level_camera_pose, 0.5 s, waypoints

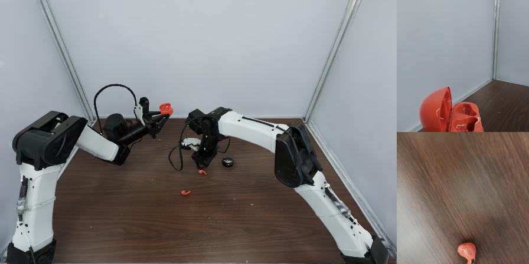R 11 605 539, -19 98 11, 50 0 86, 26. L -128 450 654, 80 -19 57, 59 1 -81, 20. Camera 654, 0 63 77, 100 0 0
R503651385481598511550500586026 L468613413580481557559501419020

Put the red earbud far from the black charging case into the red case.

R502658386482598511550500587027 L468613413579481558559501419010
